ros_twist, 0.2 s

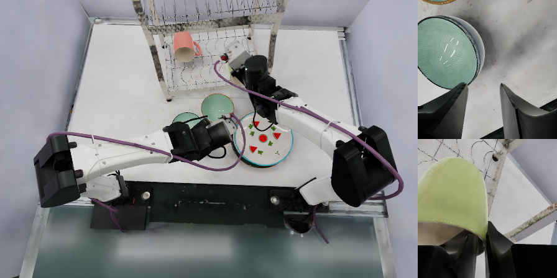R 423 -121 175, 90 16 -41, 39 -73 56, 9. L 174 48 109, 47 -13 -87, -72 -62 -30, 41. Camera -38 -2 827, 30 1 -95, 4 -100 0

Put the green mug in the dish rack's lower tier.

right_twist: {linear: {x: 0.129, y: 0.032, z: -0.019}, angular: {x: -0.02, y: -0.31, z: 0.08}}
right_gripper: {position: 0.000}
left_twist: {linear: {x: 0.000, y: 0.000, z: 0.000}, angular: {x: -0.01, y: 0.00, z: 0.02}}
left_gripper: {position: 0.042}
